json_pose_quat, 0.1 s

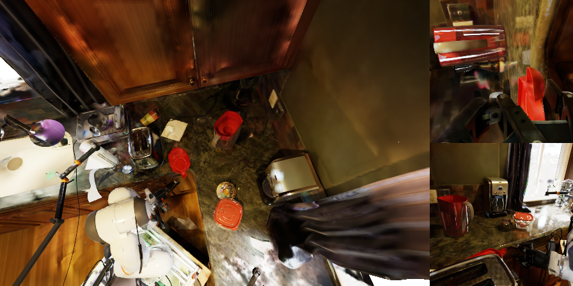R 405 174 42, 97 -20 -12, -11 10 -99, 42. Camera 291 -193 1324, 34 23 -91, 57 -82 0
{"arm": {"position": [0.405, 0.174, 0.042], "rotation": [0.437, -0.451, 0.599, -0.497], "gripper": 0.042}}

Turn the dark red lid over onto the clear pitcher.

{"arm": {"position": [0.411, 0.176, 0.023], "rotation": [0.441, -0.467, 0.567, -0.516]}}
